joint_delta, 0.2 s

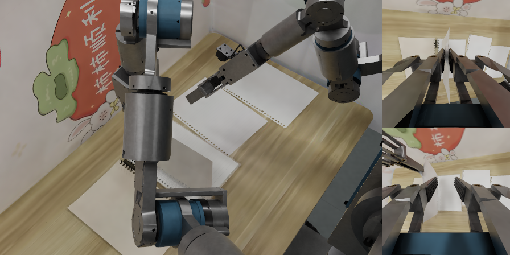R joints 150 -110 -115 -97 1 124 37, 469 -31 262, 57 13 -81, -1 -98 -17, 40. L joints -142 -110 129 -81 -21 115 -53, 547 76 222, 20 -16 -97, -2 -99 16, 8. Camera 93 473 953, 38 -48 -79, -79 -62 0

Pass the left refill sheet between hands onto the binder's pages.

R500500500500500500500499 L470517531523445472466492
